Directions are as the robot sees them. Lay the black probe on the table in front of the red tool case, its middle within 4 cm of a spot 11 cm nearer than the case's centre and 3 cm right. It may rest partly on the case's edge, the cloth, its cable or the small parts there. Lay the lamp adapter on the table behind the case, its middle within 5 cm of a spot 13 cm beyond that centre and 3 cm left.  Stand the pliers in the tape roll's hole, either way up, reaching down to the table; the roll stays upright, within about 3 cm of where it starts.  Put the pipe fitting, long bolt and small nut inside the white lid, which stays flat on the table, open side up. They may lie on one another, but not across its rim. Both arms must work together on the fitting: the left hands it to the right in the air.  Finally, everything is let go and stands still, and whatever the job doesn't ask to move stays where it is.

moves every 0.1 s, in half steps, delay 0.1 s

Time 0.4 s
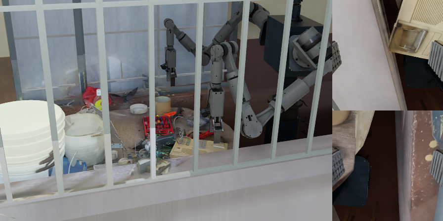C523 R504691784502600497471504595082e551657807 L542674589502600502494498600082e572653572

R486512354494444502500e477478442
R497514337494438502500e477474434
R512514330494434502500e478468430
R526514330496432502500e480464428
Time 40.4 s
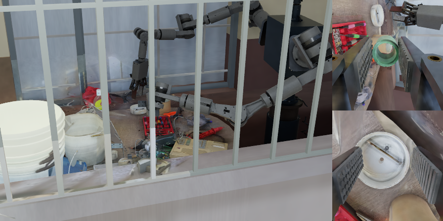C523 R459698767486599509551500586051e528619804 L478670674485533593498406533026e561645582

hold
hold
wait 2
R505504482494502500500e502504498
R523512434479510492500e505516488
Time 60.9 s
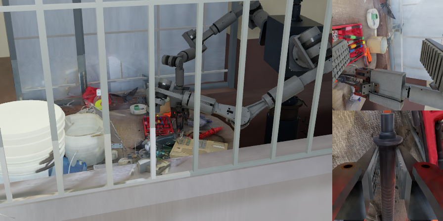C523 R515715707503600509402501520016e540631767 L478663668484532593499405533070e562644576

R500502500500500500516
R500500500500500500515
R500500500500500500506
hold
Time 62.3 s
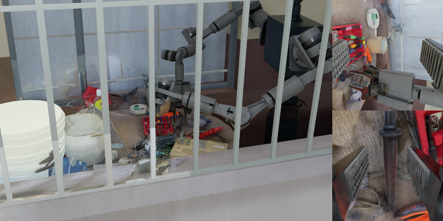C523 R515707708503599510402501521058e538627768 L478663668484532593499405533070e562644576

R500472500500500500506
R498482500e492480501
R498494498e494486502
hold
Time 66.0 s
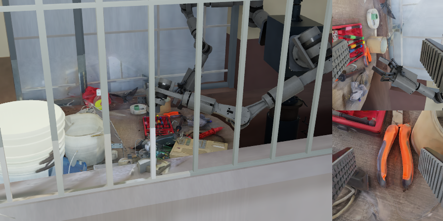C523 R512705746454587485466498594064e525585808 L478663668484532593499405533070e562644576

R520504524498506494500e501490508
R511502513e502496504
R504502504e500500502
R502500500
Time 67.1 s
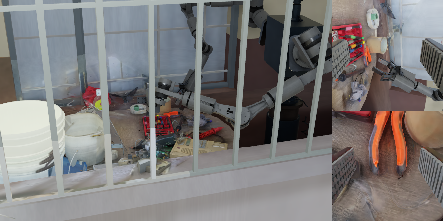C523 R513708748456588485468500595064e525586809 L478663668484532593499405533070e562644576

R494526498
R492526499
R492526499
R496516500e499504490
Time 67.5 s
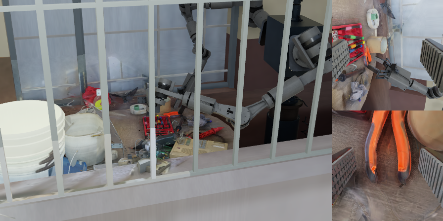C523 R511714748456588485468500595064e525589808 L478663668484532593499405533070e562644576

R498512500e499500488
R496516500
R496514498
R498510498
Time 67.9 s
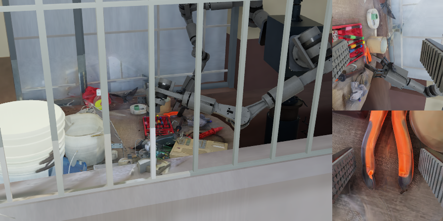C523 R511717747456588485468500595064e525591806 L478663668484532593499405533070e562644576

R498506500
hold
R500502500500500500460
R502502500500500500460
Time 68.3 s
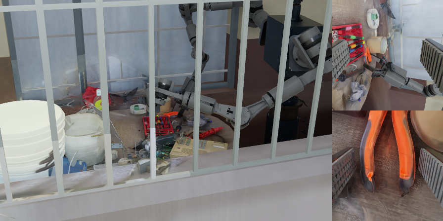C523 R510717747456588485468500595054e525592806 L478663668484532593499405533070e562644576

R502500500498500500460
R502500502500502500460
R502498502500502500460
R502488498
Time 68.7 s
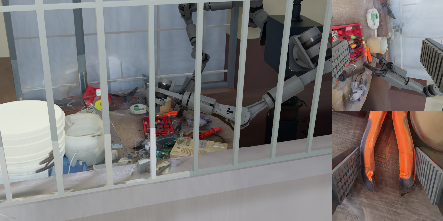C523 R510717747455588485468500595054e525591806 L478663668484532593499405533070e562644576

R502478500
R502472498
R502470498
R502472498
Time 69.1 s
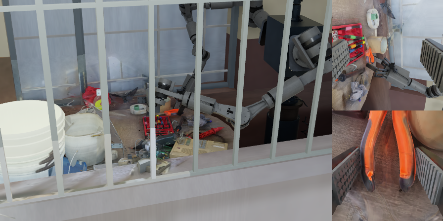C523 R512713748456589485469500595054e525587807 L478663668484532593499405533070e562644576

R502472498e503466492
R502476498e503470492
R500476498
R502474498
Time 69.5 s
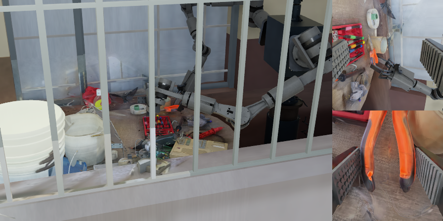C523 R512707747456589485469500595054e526582806 L478663668484532593499405533070e562644576

R502472498
R502472498
R502470498
R502470498
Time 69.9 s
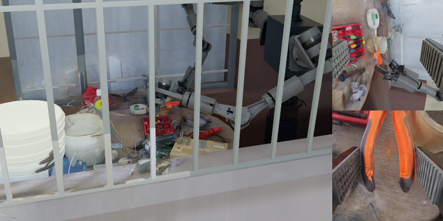C523 R513701747456589485469500595054e526577806 L478663668484532593499405533070e562644576

R502476498e505468492
R500490498e503480490
hold
hold
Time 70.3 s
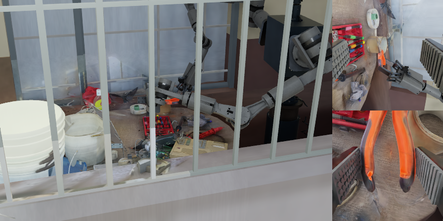C523 R513698747456588485469500595054e527573806 L478663668484532593499405533070e562644576

hold
R500498502e500498500
R496498502504496500490e500498500
R490496501506494502490e500500496
R486494503508492505490e500500496
R482492501511488507490e498502494
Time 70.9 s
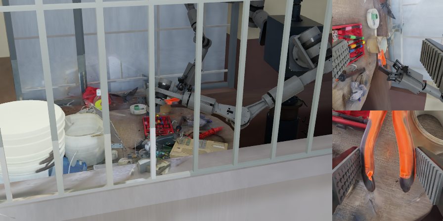C523 R512698748455588487464496593054e527573805 L478663668484532593499405533070e562644576

R480492502513486509490e499502492
R478490504513484509490e501500492
R474488504517482507490e500500494
R470486504521482510490e499502490
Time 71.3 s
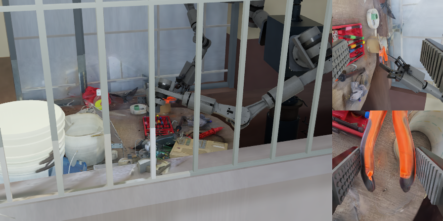C523 R506696749451587492453482586054e527573804 L478663668484532593499405533070e562644576

R470484504521480510490e499502488
R471484506523478510490e499500490
R467480507527478510490e499502488
R469480508529476508490e499502488
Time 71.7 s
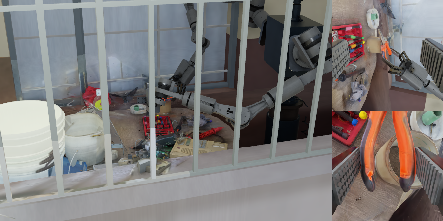C523 R499692750445583499442462572054e527573802 L478663668484532593499405533070e562644576

R469478510530476506490e501500488
R469476510532476507490e501500488
R469474510534476507490e499502486
R473474510536476503490e499502486
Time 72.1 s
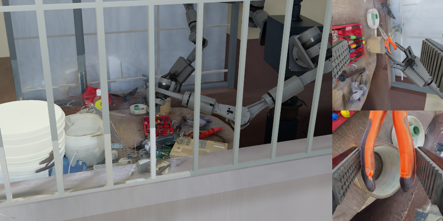C523 R493687753440579508432443547054e527574799 L478663668484532593499405533070e562644576

R475474512536476501490e501500486
R477472512536476501490e501500486
R481472514538476499490e501502484
R483472513538478497490e501502484
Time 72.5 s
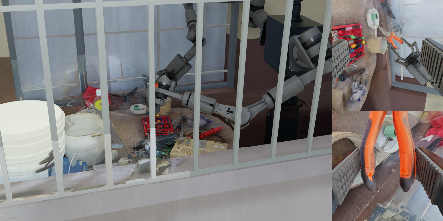C523 R487681756437575520426434515054e527574796 L478663668484532593499405533070e562644576

R485472513539478495490e501502484
R487472513537478493490e501500486
R491472513537480491490e501500486
R493472513537480491490e501502486
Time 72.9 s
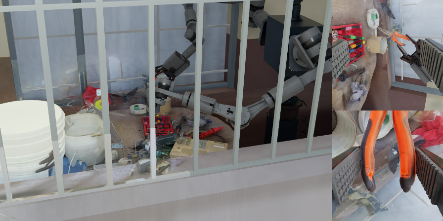C523 R484674760436571531423439482054e527574793 L478663668484532593499405533070e562644576

R495474512535480489490e501502486
R499474514535482487490e501500486
R499474512533484487490e501500486
R501478512531484484490e501502488
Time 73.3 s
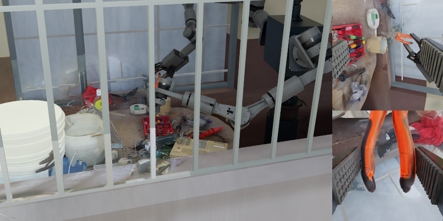C523 R484668763438567541422455456054e527574790 L478663668484532593499405533070e562644576

R503478512529486484490e501500488
R503478510527486486490e501500488
R505480508525486486490e501502488
R505482508523490486490e501502488
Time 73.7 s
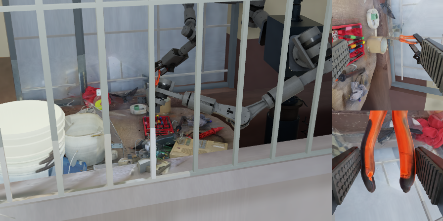C523 R485664765441564548424476439054e527574788 L478663668484532593499405533070e562644576

R505484506521490486490e501502488
R505486506519492487490e501500492
R505486506517494489490e501500492
R506490504513494489490e500500496
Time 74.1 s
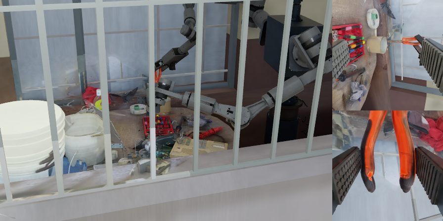C523 R486660767444562554427494432054e528575786 L478663668484532593499405533070e562644576

R504492502509494493490e500498498
R502494502506496495490e500498498
R502496502e500500498
Re500500500
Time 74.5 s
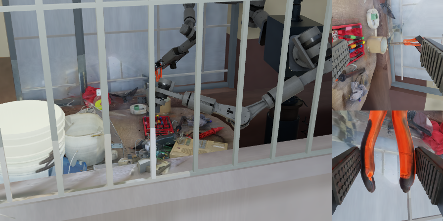C523 R487659767445562556429500430054e528575785 L478663668484532593499405533070e562644576

hold
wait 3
R500512498
R500524496
R500528496
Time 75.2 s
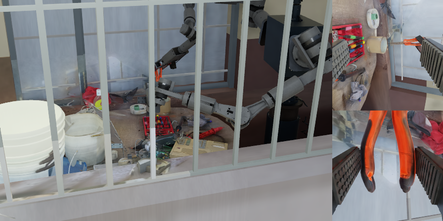C523 R486661766444562555429500429054e528576785 L478663668484532593499405533070e562644576

R502528496
R502528496
R500528496
R502528496
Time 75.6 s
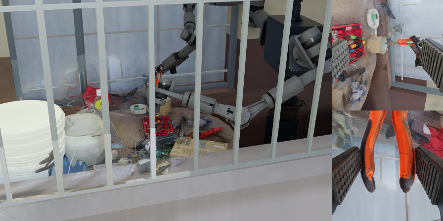C523 R486667765444562555429500429054e527580783 L478663668484532593499405533070e562644576

R502522498
R500522500
R500526500
R502528500
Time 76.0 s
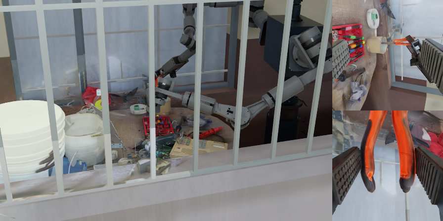C523 R486672765445562555429500429054e527584782 L478663668484532593499405533070e562644576

R502528502
R500528502
R500528502
R502528500
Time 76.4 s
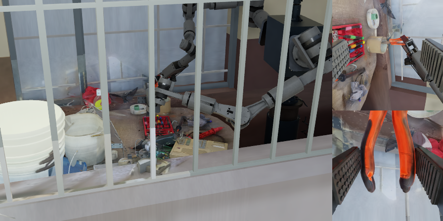C523 R486678765445562555429500429054e527588781 L478663668484532593499405533070e562644576

R502526500
R500522502
R498518504
R498514504
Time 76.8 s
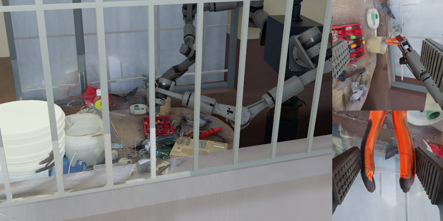C523 R486683765445562555429500429054e527591780 L478663668484532593499405533070e562644576

R498512504
R500506502500500500516
R502502500500500500516
R500500500500500500515
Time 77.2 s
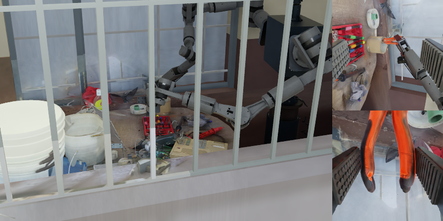C523 R486684766445562556429500429061e527592780 L478663668484532593499405533070e562644576

R500500500500500500508
hold
hold
hold
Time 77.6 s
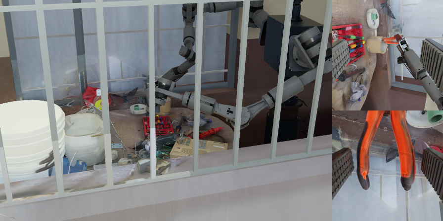C523 R486684766445562556429500429068e527592780 L478663668484532593499405533070e562644576

R504490494
R511482489
R511478487
R511478487
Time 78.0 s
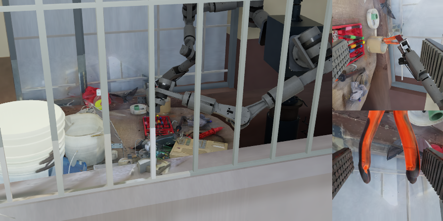C523 R487681765445562556429501430068e527591779 L478663668484532593499405533070e562644576

R509482489
R509482489
R511480487
R511478485
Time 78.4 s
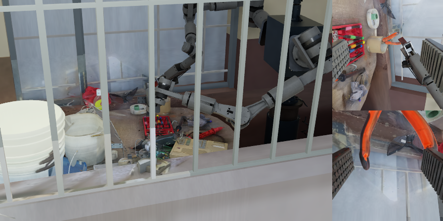C523 R490677763445562556429500430068e528588778 L478663668484532593499405533070e562644576

R511478487
R509482489
R504492494
hold
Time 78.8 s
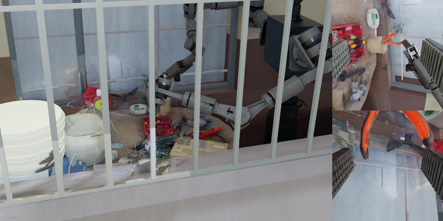C523 R492674761445562556429500430068e528587776 L478663668484532593499405533070e562644576

hold
hold
L500502498498502502500e498498502
L500506496496504506500e496494500
L501510492491506513500e496492498
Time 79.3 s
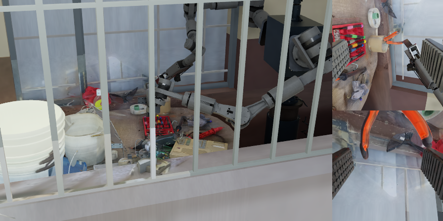C523 R492674761445562556429500430068e528586776 L478664667485533593500406534070e562643576

L503516490486512519500e494488498
L505520484484516525500e490484497
L504524478480518528500e491482493
L504526472477522532500e489478493
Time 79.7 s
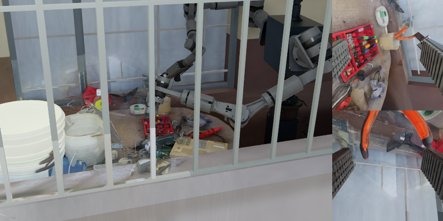C523 R492674761445562556429500430068e528586776 L479668664488542590521413544070e560641575

L503526468475524534500e489476493
L503528462473526536500e489476493
L504528456471530538500e489474493
L502528450471534536500e486470495
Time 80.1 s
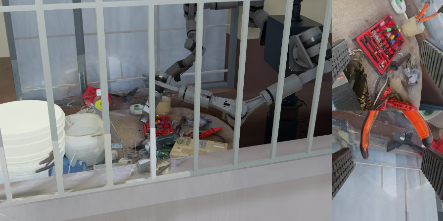C523 R492674761445562556429500430068e528586776 L480675656492557582554433552070e558636573

L500524446473536536500e486468495
L499522442473536534500e489470491
L501520438471536532500e489472491
L499516436474536530500e491472491
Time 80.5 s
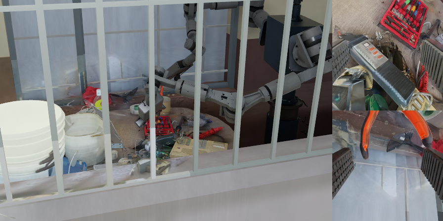C523 R492674761445562556429500430068e528586776 L481681643496572569582462544070e555629572

L499514436474536528500e491472493
L499512436476536524500e493474493
L499508440478534520500e492474495
L499504442480530518500e495478494
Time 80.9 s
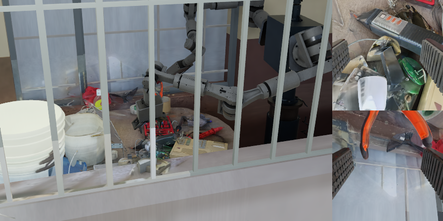C523 R492674761445562556429500430068e528586776 L481684629498583556596486523070e554624570

L500500448483528515500e495480494
L500500454485524511500e494482498
L499500464487520509500e496486498
L500500474492512505500e498490496
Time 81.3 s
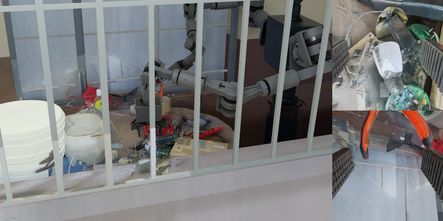C523 R492674761445562556429500430068e528586776 L481684620500589546600498505070e553621569

L501498484496508504500e500494496
L501498492e500498498
hold
hold
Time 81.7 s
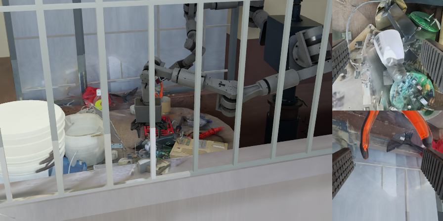C523 R492674761445562556429500430068e528586776 L481684618500590545600499502070e553620568

hold
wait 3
L504510502500484500483
L508518505500468500483
L514524501500466500488
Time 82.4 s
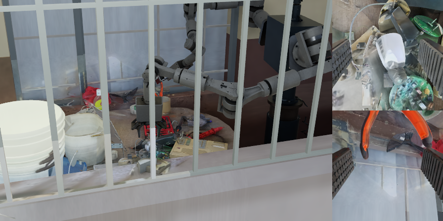C523 R492674761445562556429500430068e528586776 L481685618494590544599499514049e556622565

L514524499500466500500
L510526501500482500505
L506532496
L502530500
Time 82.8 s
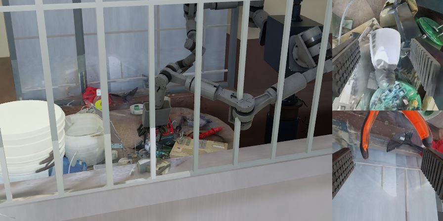C523 R492674761445562556429500430068e528586776 L483690618487590543596500529051e561628559

L502528500
L502526500
L500522500
L500520500
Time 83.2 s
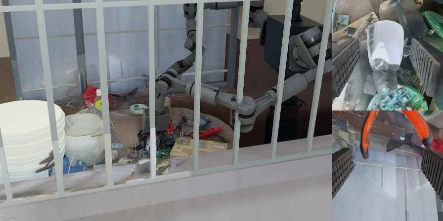C523 R492674761445562556429500430068e528586776 L483696618487590543596500529051e562630560

L502516500
L502512498
L500508498
hold
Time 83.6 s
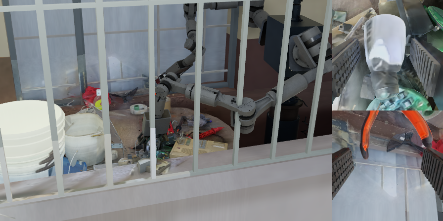C523 R492674761445562556429500430068e528586776 L483698618487590543596499529051e563631560

L500502500500500500460
L500500500500500500460
L500500500500500500460
L500500500500500500462
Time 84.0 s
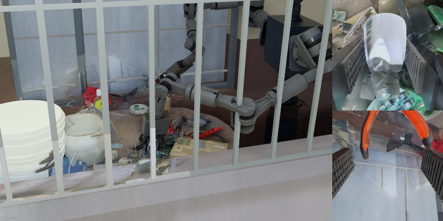C523 R492674761445562556429500430068e528586776 L483698618487590543596499529039e563631560

L500500500500500500462
L500500500500500500462
L500488500
L500476500
L500472500
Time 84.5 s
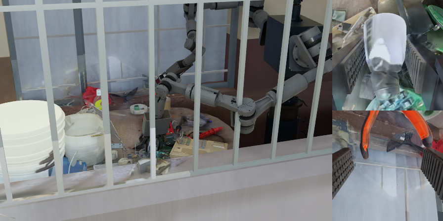C523 R492674761445562556429500430068e528586776 L483697618488590542596499529039e563631560

L498472502
L498476502
L500476500
L500474500
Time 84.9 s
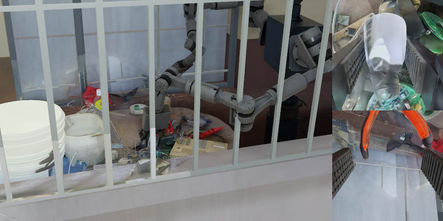C523 R492674761445562556429500430068e528586776 L483692618488590542596499529039e562628560

L498472500
L498470500
L500476500
L500488500
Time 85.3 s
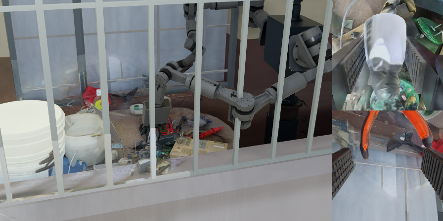C523 R492674761445562556429500430068e528586776 L483686618488590542596499529039e561626559

hold
hold
hold
L491502513500498500490e493502511
L464510543504492504490e485514535
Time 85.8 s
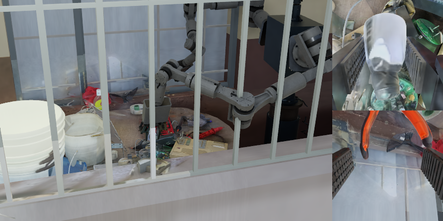C523 R492674761445562556429500430068e528586776 L483686619488590542595499530039e560627562

L437516585509484509490e477530562
L422522624513478509490e472542592
L417526656517476511490e473546614
L425526679519476512490e482548629
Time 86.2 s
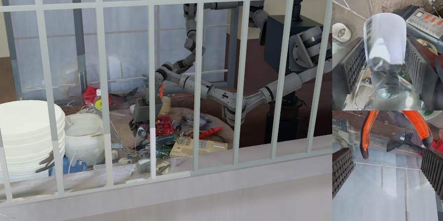C523 R492674761445562556429500430068e528586776 L465690643473584547589503546039e556634578

L444528692519478510490e491544640
L465526690519482508490e501538637
L487522684518486505490e510530629
L503518663516490503490e515522612
